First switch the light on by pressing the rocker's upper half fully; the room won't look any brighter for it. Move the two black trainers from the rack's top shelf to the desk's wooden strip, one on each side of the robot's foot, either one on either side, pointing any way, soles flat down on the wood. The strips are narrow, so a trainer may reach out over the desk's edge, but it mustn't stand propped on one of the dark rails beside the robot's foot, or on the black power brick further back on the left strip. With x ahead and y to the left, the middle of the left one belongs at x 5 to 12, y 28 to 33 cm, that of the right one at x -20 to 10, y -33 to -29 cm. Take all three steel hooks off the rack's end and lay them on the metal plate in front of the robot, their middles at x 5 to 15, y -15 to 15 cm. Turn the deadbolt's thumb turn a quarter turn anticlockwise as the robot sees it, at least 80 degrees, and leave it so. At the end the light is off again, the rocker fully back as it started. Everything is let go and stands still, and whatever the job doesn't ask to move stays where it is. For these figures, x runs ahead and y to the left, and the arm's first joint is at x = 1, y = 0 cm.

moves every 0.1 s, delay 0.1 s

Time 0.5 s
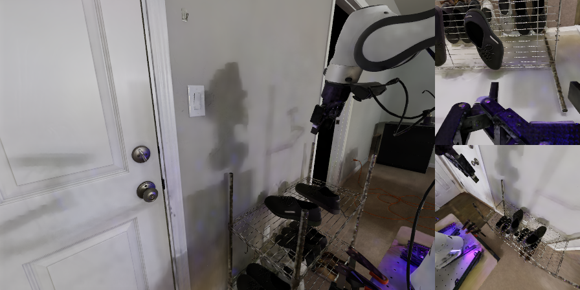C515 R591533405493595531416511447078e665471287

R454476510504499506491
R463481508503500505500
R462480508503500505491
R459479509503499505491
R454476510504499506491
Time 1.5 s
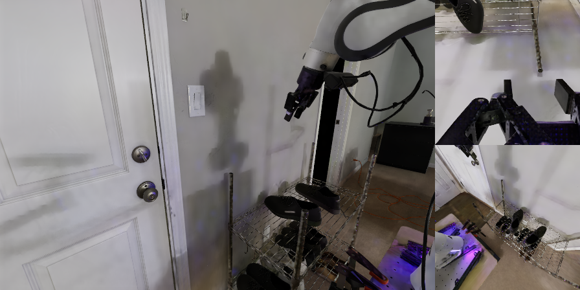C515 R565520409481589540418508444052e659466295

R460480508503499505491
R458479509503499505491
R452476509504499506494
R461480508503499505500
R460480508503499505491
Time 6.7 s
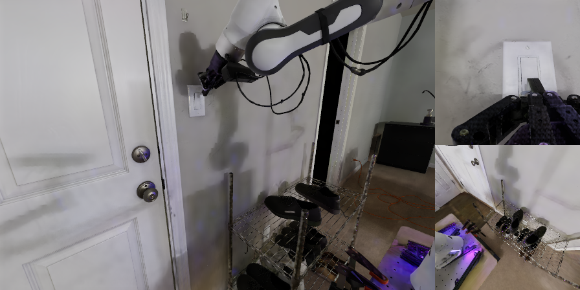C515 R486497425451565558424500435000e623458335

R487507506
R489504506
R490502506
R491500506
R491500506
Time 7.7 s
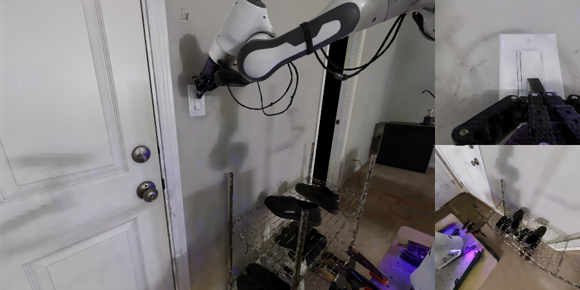C515 R481498431450564558424499435000e619460342

R496502500
R496502500
R496502500
R496502500
R496502500
R496502500
R496502500
R496502500
R496502500
R496502500
R507503490
R518504479
R528505469
R541513475498501497514
R551521484497502496505
R556526496496502495500
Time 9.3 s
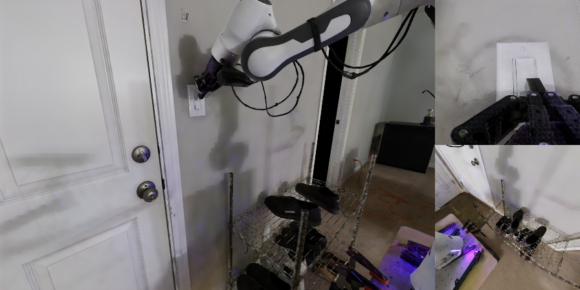C515 R484499426450565557424498435006e621459337

R557529506496502496500
R555530511496501496505
R553531512496501496505
R543524507497500497500
R542523506496500497505
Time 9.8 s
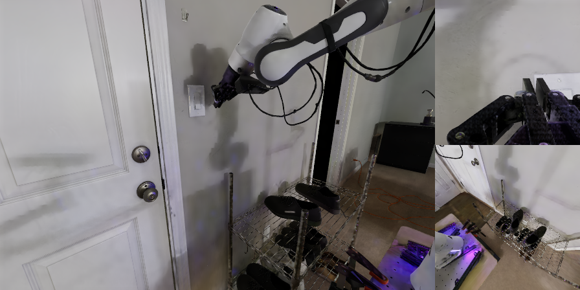C515 R500509430455570555421498438009e626457331

R543524506496500497505
R546526508495500496500
R540522505496500497500
R539522504496500497505
R540523504496500498505
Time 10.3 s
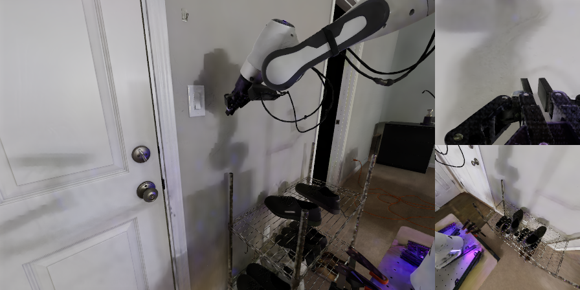C515 R512517437459575552420498440015e629457330

R543526505495500498500
R537521503496500498500
R538522504496500498505
R538523504496500498505
R542525505495500498500
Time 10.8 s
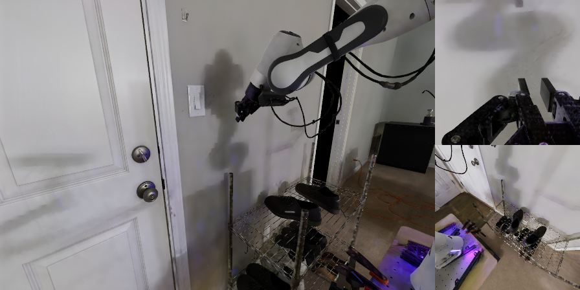C515 R524525442463579550419498442022e631457330

R536521503496500498500
R536521503495500498505
R537523503495500498505
R541526505494500498500
R535522503495499498500
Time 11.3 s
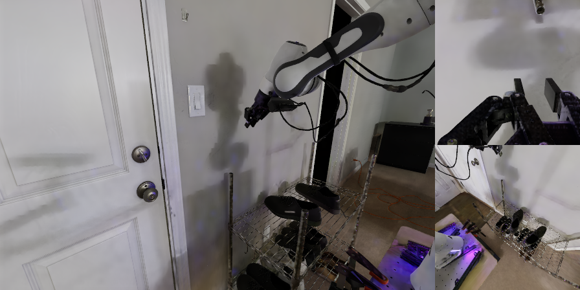C515 R536533448467582547417498444030e632457331

R535524503495499498505
R535525504494499498505
R539529506493500498500
R533525505494500498500
R534526505493500498505
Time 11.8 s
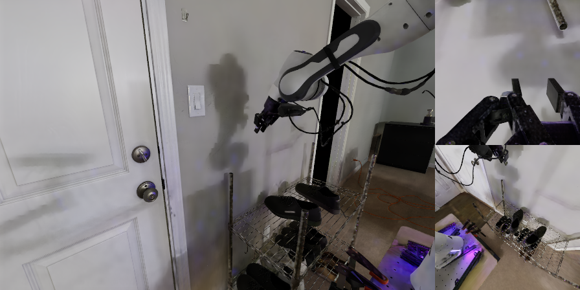C515 R549541453470585543416498446035e633457333

R534527506493500498505
R539529507492500497500
R533525505493500497500
R534525505493500497505
R534526505493500498505
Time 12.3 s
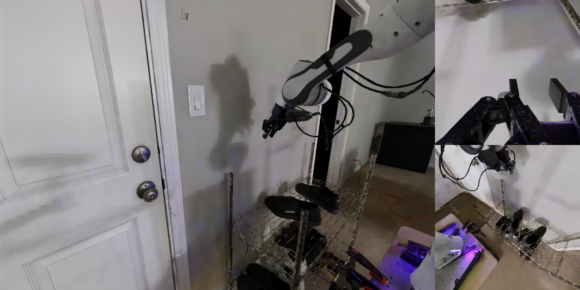C515 R560549459474588540415498448040e632457337

R538528506492500498505
R532524504493499498500
R533525505492499498506
R533525506492500498505
R536527509492500498500
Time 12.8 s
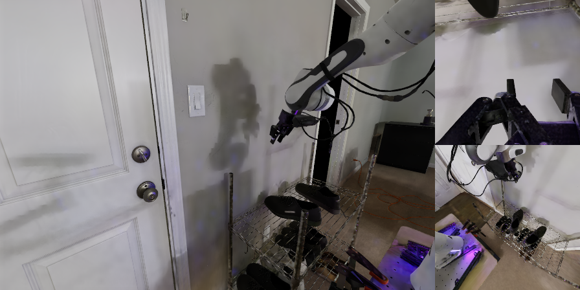C515 R572558464478591536414499450048e632458342

R529522507493500498500
R529522509493500498505
R530523510492500498505
R534525512492500498500
R528521510493499499500
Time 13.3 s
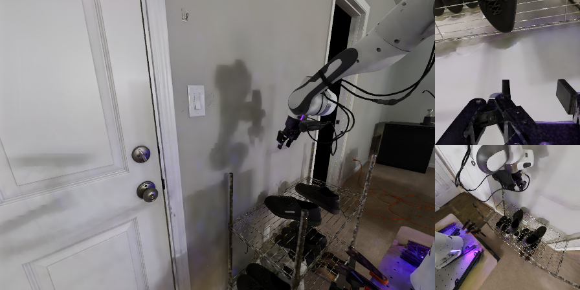C515 R584566469482593531412499452055e631459347

R529521511492499499505
R529522511492500499505
R533524513492500499505
R527520510493500499500
R528522511493500499505
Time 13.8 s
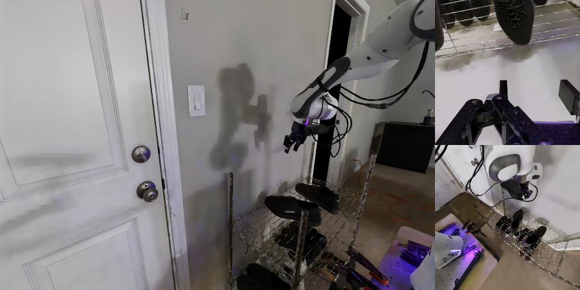C515 R597574474486596526411500454060e630462355

R529523511492500499505
R532524513492500499505
R527520511493500500500
R528521512493500500505
R528522512493500500505
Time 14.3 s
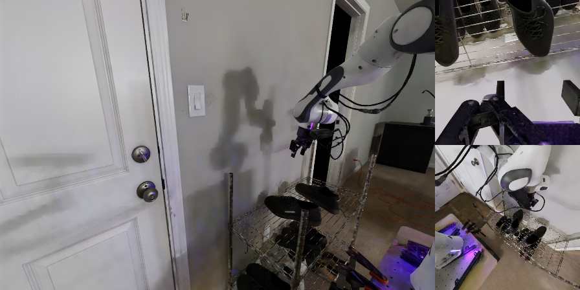C515 R609583480490597521410500456066e630465363

R532524513492500499500
R526520511493500500500
R527520512493500500505
R528521513493500499505
R531523515492500499500
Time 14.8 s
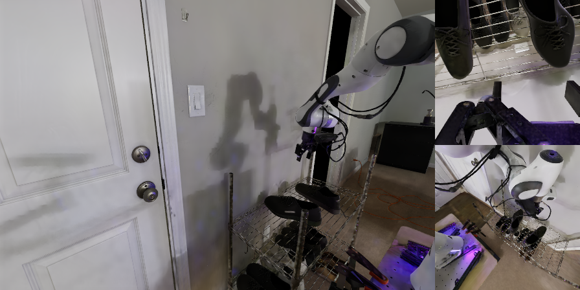C515 R620591485493599516409501458074e630470372

R526519512493500500500
R528520513493500499505
R529521514493500499505
R532523516493500499500
R526519513494499499500
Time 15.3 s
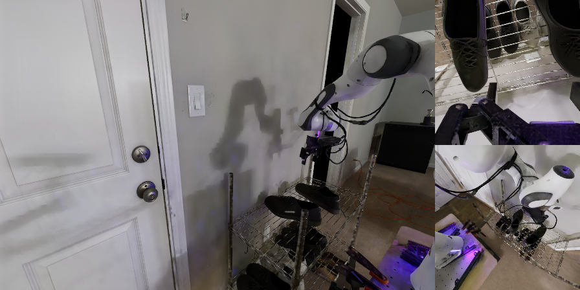C515 R631599490496599510408501460081e631476380

R528520514494499499505
R529522515494500499505
R532523516493500499500
R526519514494499499500
R525523515495499499500
